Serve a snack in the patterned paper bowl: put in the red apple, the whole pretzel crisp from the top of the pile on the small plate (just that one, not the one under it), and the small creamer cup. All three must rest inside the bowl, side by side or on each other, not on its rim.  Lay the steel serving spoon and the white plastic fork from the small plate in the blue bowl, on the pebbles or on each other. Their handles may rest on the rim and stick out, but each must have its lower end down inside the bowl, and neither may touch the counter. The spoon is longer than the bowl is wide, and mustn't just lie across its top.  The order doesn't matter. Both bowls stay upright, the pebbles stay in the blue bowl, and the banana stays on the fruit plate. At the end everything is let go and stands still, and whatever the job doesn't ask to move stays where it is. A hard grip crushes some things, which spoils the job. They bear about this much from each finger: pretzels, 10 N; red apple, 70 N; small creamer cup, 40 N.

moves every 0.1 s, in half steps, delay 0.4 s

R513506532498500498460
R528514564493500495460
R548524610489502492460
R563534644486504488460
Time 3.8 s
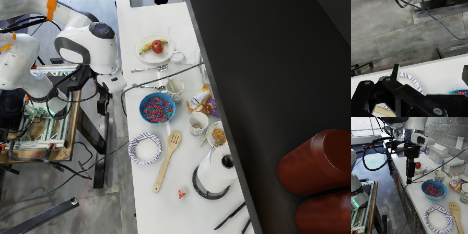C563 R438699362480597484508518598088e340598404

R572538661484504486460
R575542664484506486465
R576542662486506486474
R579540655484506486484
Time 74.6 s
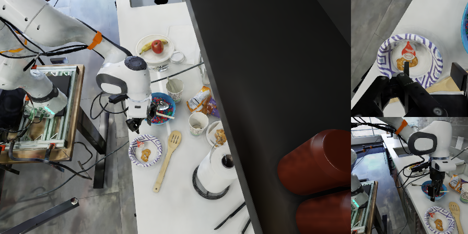C563 R472725350496598480572517568062e375604397

R525454684520512499500
R524456687520512499500
R516466690516512501500
R510474691514512502500
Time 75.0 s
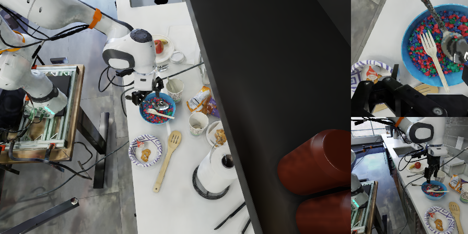C563 R478718382499599489576508565088e371603402

R502486694511512504500
R499496695507512505500
R496508693505514507500
R496518691505514507500
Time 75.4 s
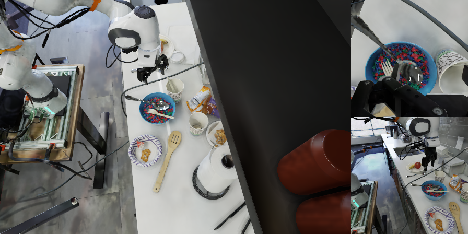C563 R483713410502600496579500561088e371602406

R495522687503514508500
R497524685501512508500
R499532682501512508500
R500538680499512508500
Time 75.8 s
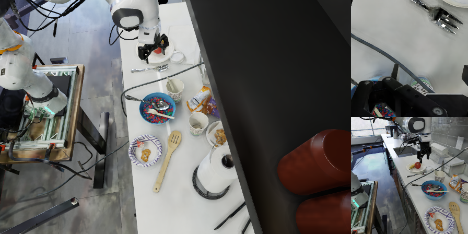C563 R482713439504600499583497556088e372603411

R502554656499510508500
R503564633499506508500
R505560594499504506500
R509552567
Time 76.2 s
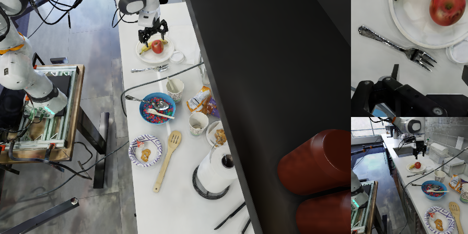C563 R480716467503600500586497551088e379607418

R513530541
R512514526
R511502517
R508496513
